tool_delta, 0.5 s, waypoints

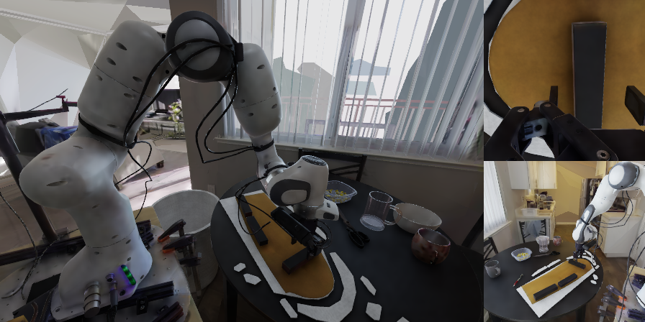R 210 551 506, 2 100 2, -49 0 87, 70. Camera 627, 0 39 92, 100 0 0

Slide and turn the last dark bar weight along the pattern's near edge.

R494497518500503493501
